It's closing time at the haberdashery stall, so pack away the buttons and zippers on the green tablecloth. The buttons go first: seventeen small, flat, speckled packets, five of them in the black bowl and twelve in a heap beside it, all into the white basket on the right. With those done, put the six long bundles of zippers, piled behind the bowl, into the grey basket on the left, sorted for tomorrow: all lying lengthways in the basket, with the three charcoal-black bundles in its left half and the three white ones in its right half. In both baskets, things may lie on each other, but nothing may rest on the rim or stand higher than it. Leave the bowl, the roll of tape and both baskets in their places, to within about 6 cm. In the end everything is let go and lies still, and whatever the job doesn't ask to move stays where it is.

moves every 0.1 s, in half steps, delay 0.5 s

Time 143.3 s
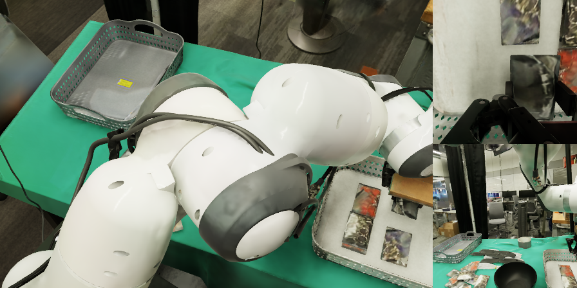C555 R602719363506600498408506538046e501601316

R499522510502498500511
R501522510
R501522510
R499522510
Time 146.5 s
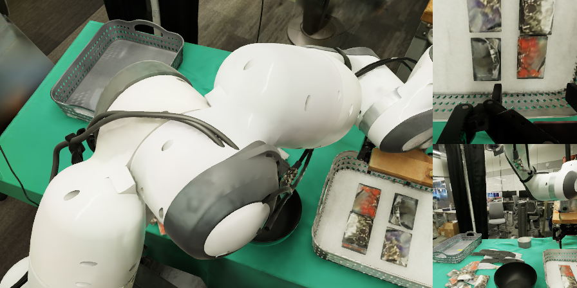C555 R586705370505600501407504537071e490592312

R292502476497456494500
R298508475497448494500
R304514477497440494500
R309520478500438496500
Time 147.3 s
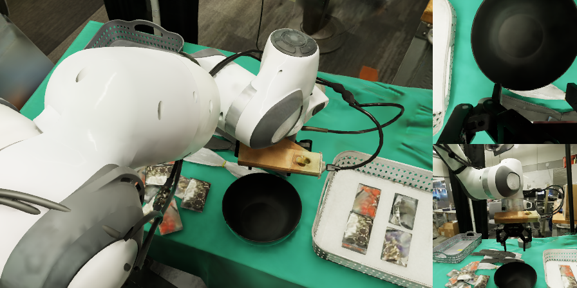C555 R524703372500600498401500514071e461578292

R366546486504476498500
R400552487504486496500
R424558488504496496500
R457544489
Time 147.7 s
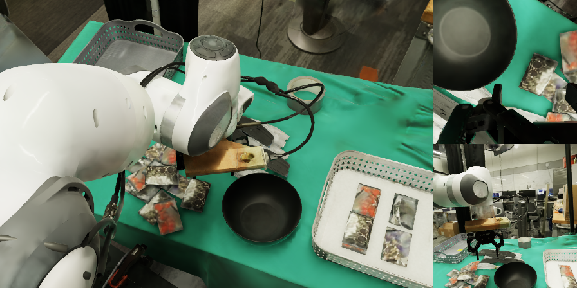C555 R496707372500600495401499484071e453577286

R477530492
R491514495
R496506498
R496502498
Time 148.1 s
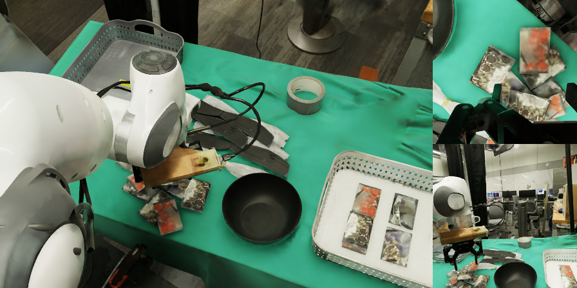C555 R475715371500600496405499470071e450577284

R496502498
R496502496
R497502494
R502500496
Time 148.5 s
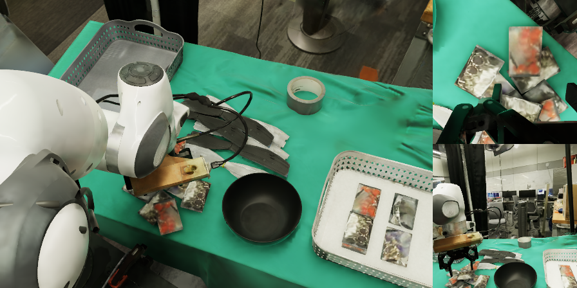C555 R472719370500600496405499469071e450577286

R504498498
R506496497
R506496497
R504496498
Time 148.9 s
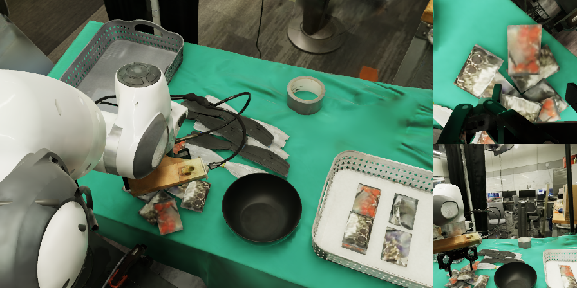C555 R471719370501600497404500471071e450577286

R504496498
hold
hold
hold
hold
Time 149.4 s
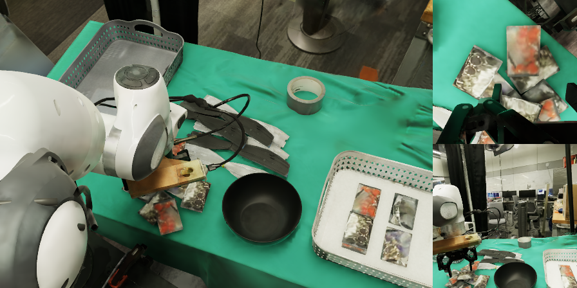C555 R471719370501600497404500471071e450577286

hold
hold
R517508510500510502492
R532518519500524502492
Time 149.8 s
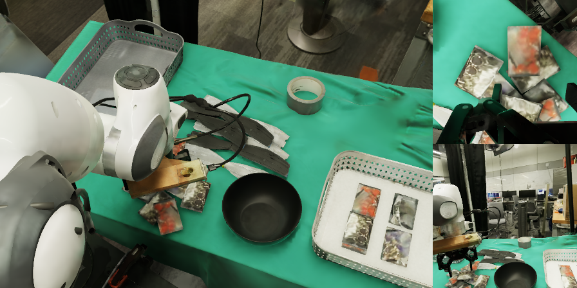C555 R471719370502600497404501471071e449577286

R554526534503542506493
R568536549505556508500
R577542562505564512500
R580548568503568514500
R572552567503564514500
R563556562501556512500
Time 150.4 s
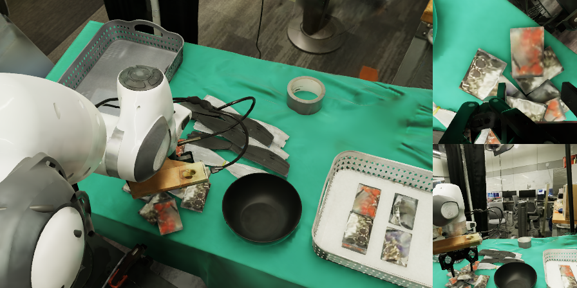C555 R474719370502600498403501477062e450577287

R539562548501538510500
R520566536499524508500
R507564525499514506500
R502562520498510504500
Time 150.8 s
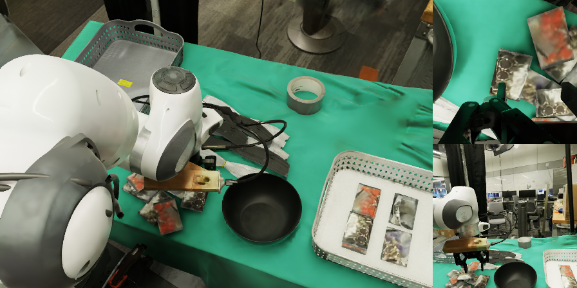C555 R484722375499600501400499506062e455578294

R502554518500506504500
R502548518500506502500
R502540518
R500534518
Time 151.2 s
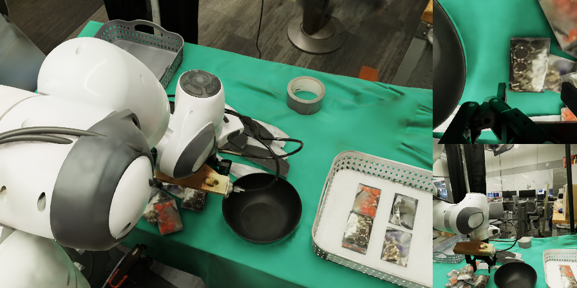C555 R490729380496600503403495523062e461580304

R500530516
R500528516
R500524516
R500520514
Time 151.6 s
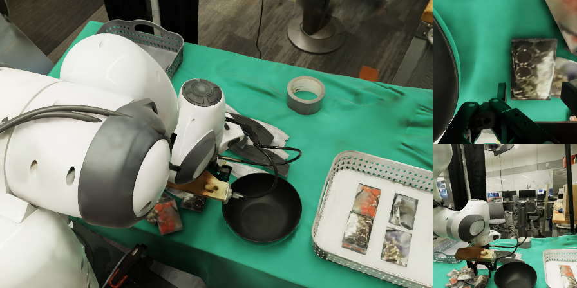C555 R490734380496600503403495525062e464582309

R500518514
R500518514
R499516512
R499514510
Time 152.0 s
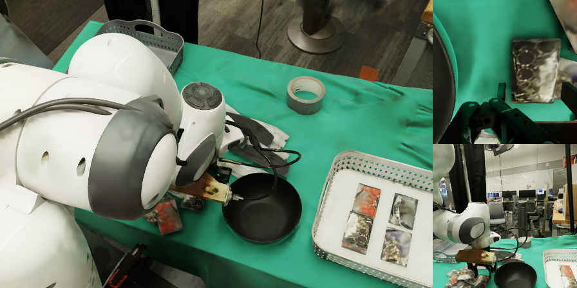C555 R490737380496600503403495525062e466583311

R501508506
hold
R502498498500500500470
R502496498500500500470
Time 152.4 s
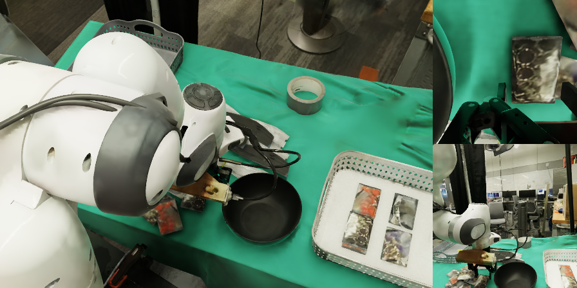C555 R490738381495600503404495526062e466583313

R500496496500500500473
R500496496500500500481
R499498492500500500485
R499498492500498500486
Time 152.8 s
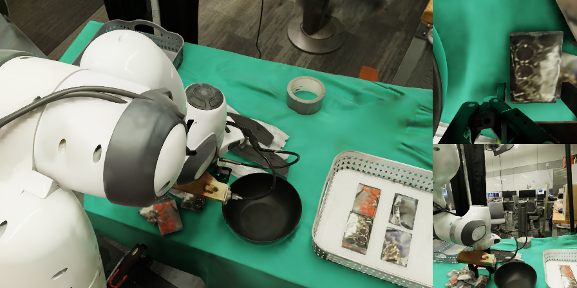C555 R490740383495600503404494527061e467585315

R499498492500498500486
R499498492
R499498492
R499498492
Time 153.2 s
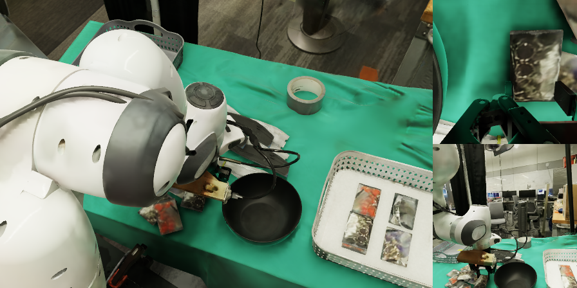C555 R490739383495600503404494527046e467584315

R499498492
R499498494
R500498496
hold
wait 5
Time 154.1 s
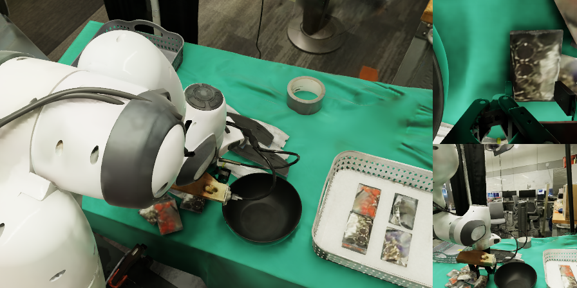C555 R490739382495600503404494526046e467584315

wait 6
R502476502
R504452502
R513414495
R521386488
R546360479
R569346470
R600350461
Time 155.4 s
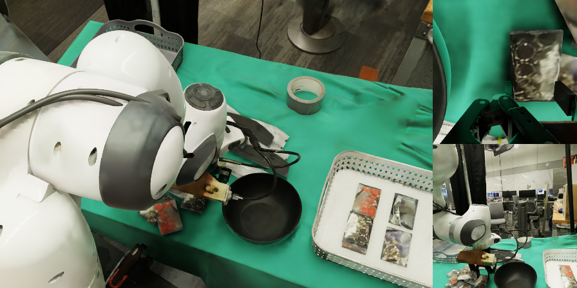C555 R490738382495600503404494526046e466583313

R624362453
R643386446
R657406445494500499490
R667430444492500497490
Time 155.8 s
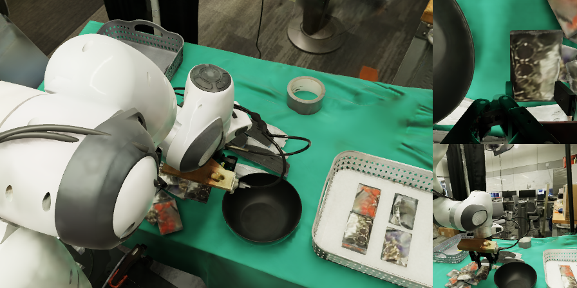C555 R494723382495600504404494527046e461579302

R675448445489502495490
R681468446487504493490
R686486448487506493490
R690508449485506494490
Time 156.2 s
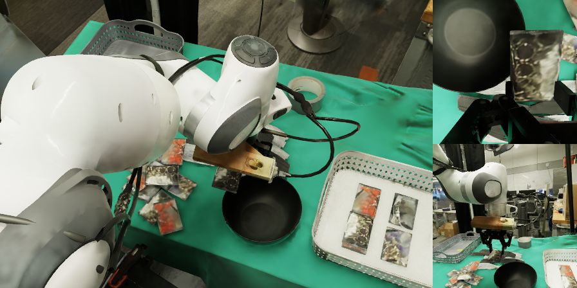C555 R512702376494600506404493527046e456577289

R694522451485506494490
R696540451485506494490
R696554451483506494490
R692576453485506494490
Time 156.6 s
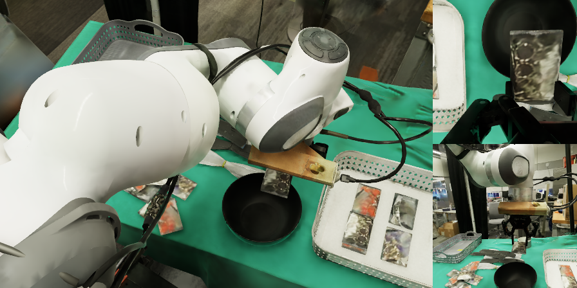C555 R536692368498600507405496530046e459577288

R691592457485504492490
R674610467487502493490
R654622473489502495490
R625626485492500497490
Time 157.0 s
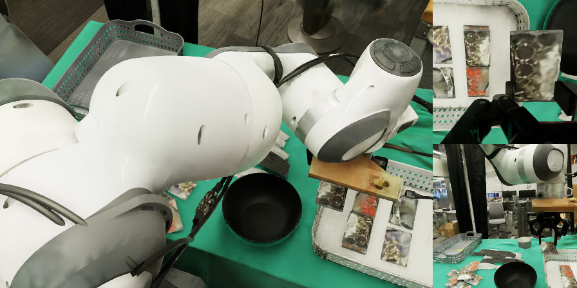C555 R558692361501600505406499533046e468579294

R602626493494500499490
R572614500
R553602504
R537582508
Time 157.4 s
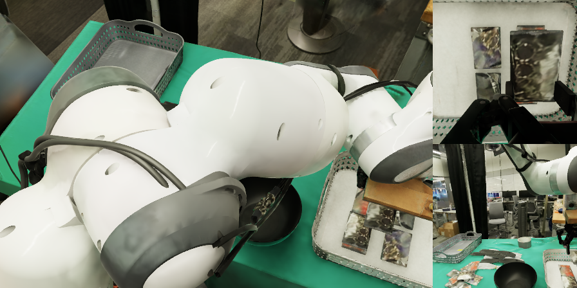C555 R585703353505600501407504537046e485586303

R527566507
R512544503498498500518
R502530498498498500518
R500520498498500500518
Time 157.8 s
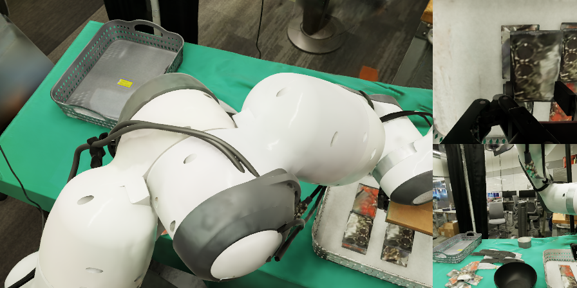C555 R597718350505600499407505537046e497595310

R502516498498500500511
R502516498
R502516498
R502516498
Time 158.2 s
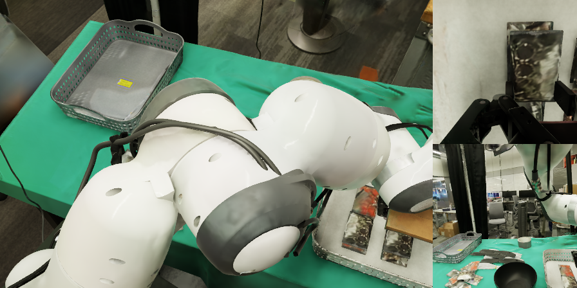C555 R599726350505600499407505537049e501599312

R502516498
R502516498
R502516498
R502512498
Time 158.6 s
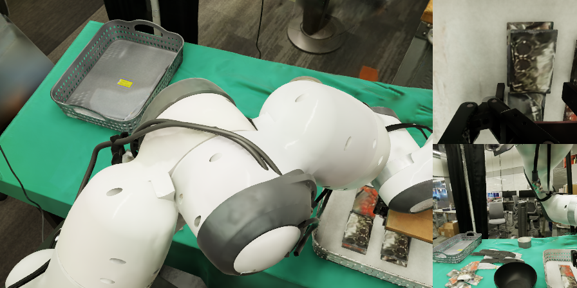C555 R598726350505600499407505537064e502599312

R504506500
hold
R504496500
R502496500
R502496500
R502496500
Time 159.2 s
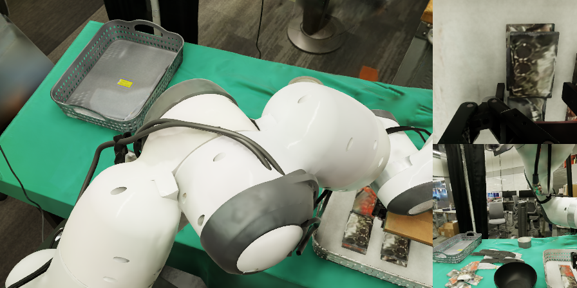C555 R598728350505600498407505537064e502600313

hold
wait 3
R494466499500500500506
R490434501500500500506
R464394506498500500505
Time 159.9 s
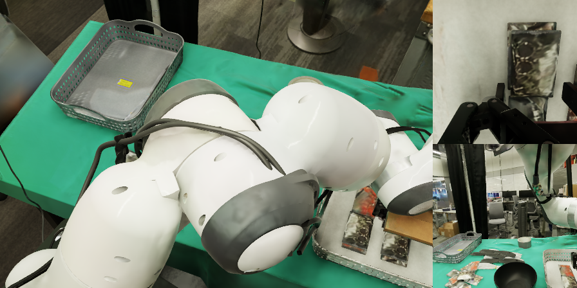C555 R599728350505600498407505536064e502600313

R437364511
R391364520
R350376524
R314410526
R295436524
R285460521
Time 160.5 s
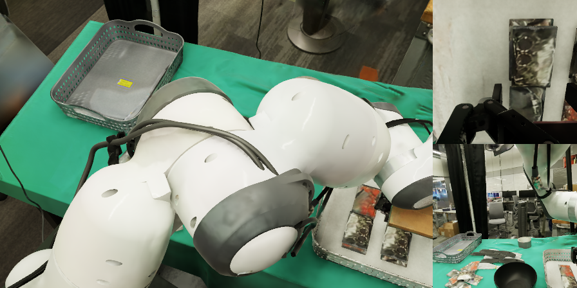C555 R599721351506600499407506536070e499597311

R285476519
R289488517500498500500
R293496518
R299504518500476500500
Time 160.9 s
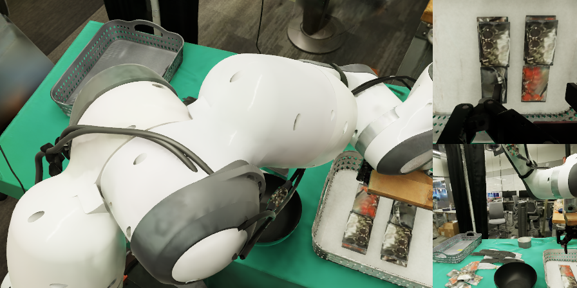C555 R583703358506600498407506536070e486587306

R303510519500458500500
R309518520498436500500
R313522520498420502500
R321526519498408502500
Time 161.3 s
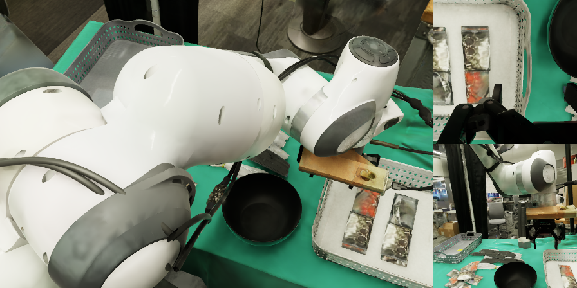C555 R554699365504600497406505535070e470580298

R327528521498404502500
R331530522498402504500
R332532524498400504500
R330536526498402504500
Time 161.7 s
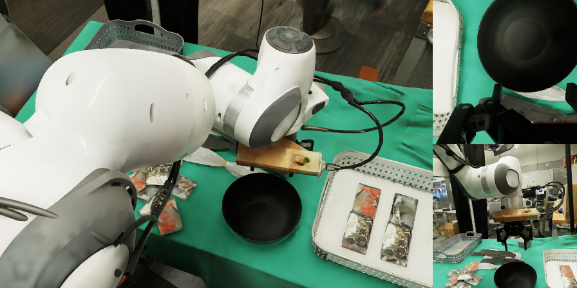C555 R525701371503600496401504514070e460577292

R328540529496404504500
R332546528496416504500
R338550529496426502500
R358554527498448504500
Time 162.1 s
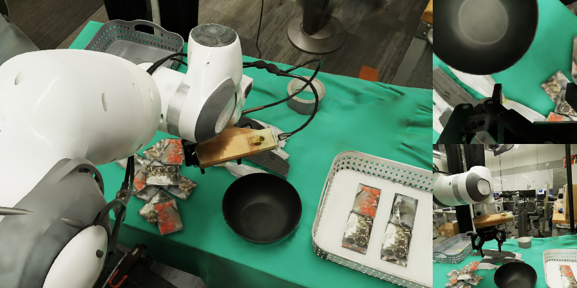C555 R500706376504600494406502466070e454577290

R374554526498466502500
R400552521500482502500
R416550521500492502500
R446536518
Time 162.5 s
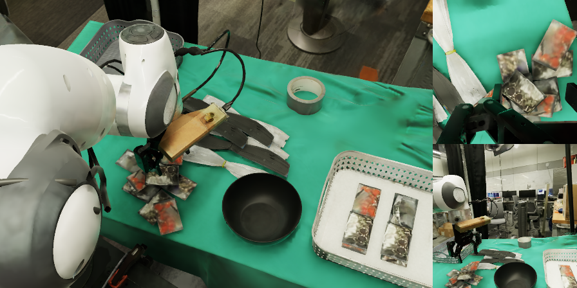C555 R477710381506600493429500430070e452577291

R471522515
R489510511
R497504510
R499502508
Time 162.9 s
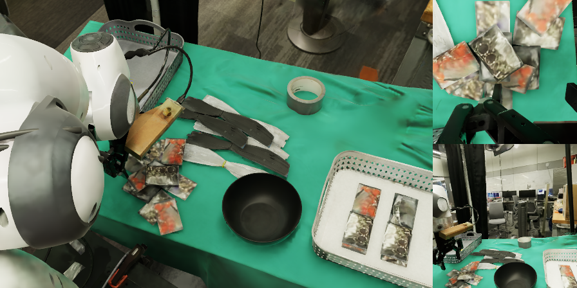C555 R455718385507600494447498415070e451578297

R499502506
R498502504
hold
hold
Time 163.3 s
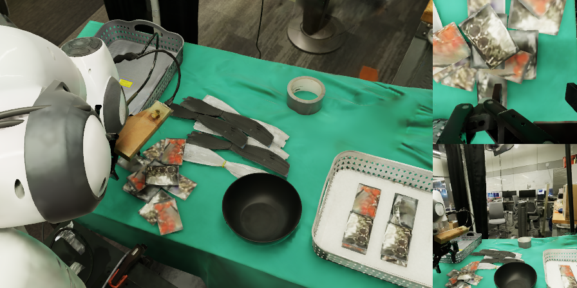C555 R450722386506600493448498415070e451579302

hold
hold
hold
hold
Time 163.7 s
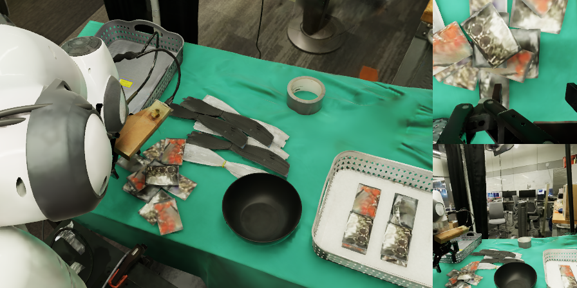C555 R450722387506600494447498415070e451579302

hold
R514504502504488502508
R527508505506474503508
R547514507511454507507
R563520503513440509500
R572522500515434510500
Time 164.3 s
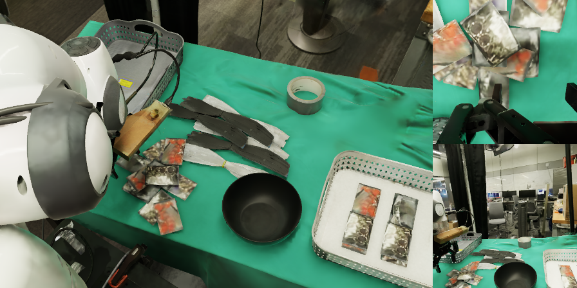C555 R450722387506600494447498415070e451579303

R574524498515432512500
R564522497513438511500
R554522498513444511500
R532532497509462507500
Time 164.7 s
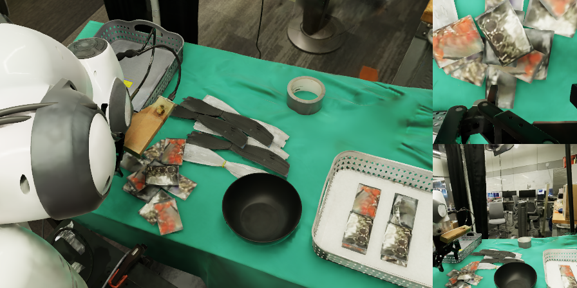C555 R453723390505600499459501409078e452579303

R514540497507478505500
R504546496502488504500
R499548494500494502500
R499540494
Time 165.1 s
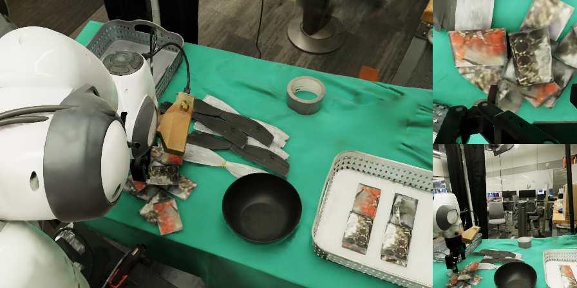C555 R464726391500600507490507401078e455580305

R502534496
R502524500
R504518500
R504514502
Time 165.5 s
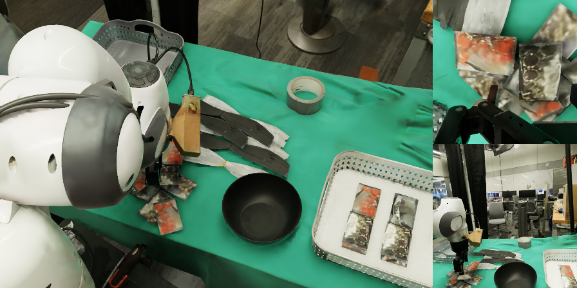C555 R466731392497599510501510400078e458581310

R504510502
R504508502
R504504502
R504502502
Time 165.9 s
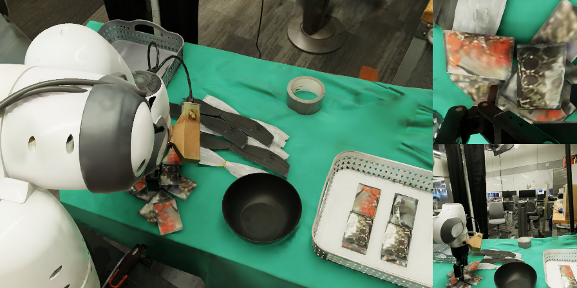C555 R466736392497600509502509400078e459583314

hold
hold
hold
hold
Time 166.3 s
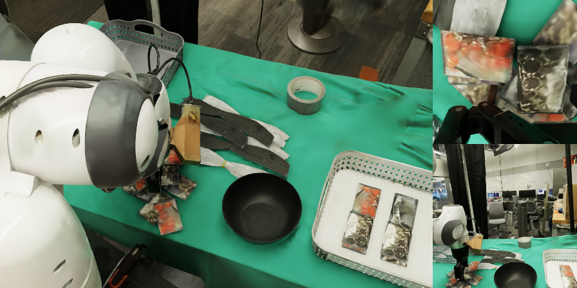C555 R466738392497600509502509400078e460584316

hold
R502502500502498500460
R502500500502498500460
R502500498500498502460
R502500496500500502465
R500502496500500502473
R497504494498500502481
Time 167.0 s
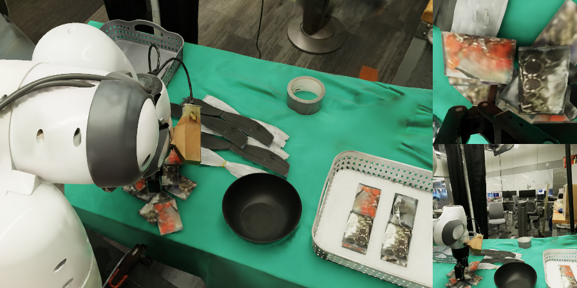C555 R466738392497599510502510400077e460584316

R495504492498500502485
R495504492498500502486
R495504492498500502486
R495504492
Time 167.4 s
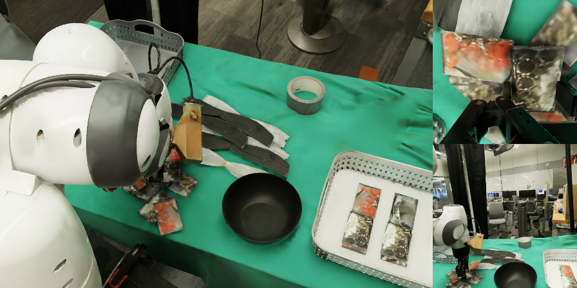C555 R467737393497599511503511401051e460584316

R497480490
R499454488
R512416481
R527378475
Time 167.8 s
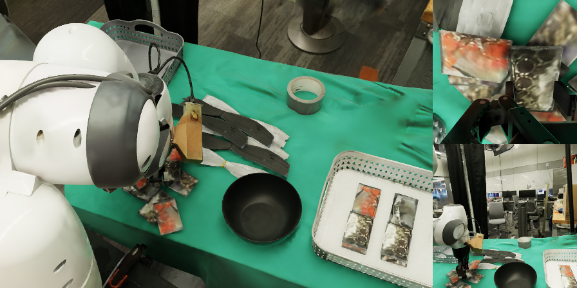C555 R467737393497599511503511401046e460584316

R561350465
R588334454
R616344441
R636358433
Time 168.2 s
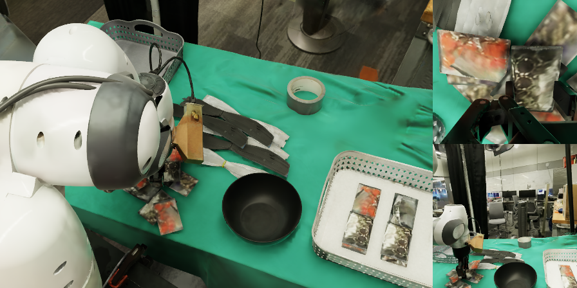C555 R467736392496599510503510401046e460583314

R647382430504510498490
R652402431502516500490
R650422438500542498490
R649436444498566498490
